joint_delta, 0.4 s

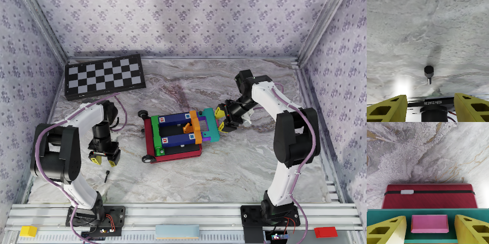R joints 11 108 81 -62 -35 93, 325 -141 99, -10 56 -83, -99 -16 1, 45. L joints -8 96 59 -76 0 3, 179 283 57, -41 7 -91, -16 -99 0, 41. Camera -170 -2 953, 50 0 -86, 0 -100 0

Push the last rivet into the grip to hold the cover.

R500500500500500500501 L500520426591501498501
